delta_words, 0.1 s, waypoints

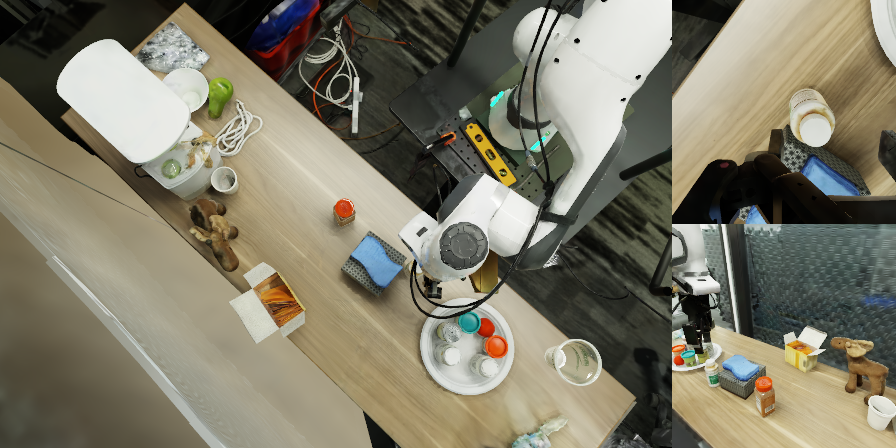R 197 1017 103, 5 100 1, -6 1 -100, 62. Camera 1165, 0 98 19, 100 0 0

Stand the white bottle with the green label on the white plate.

R left 10 down 2 away 3 tipnear 1 ccw 1 tipleft 2 open 1
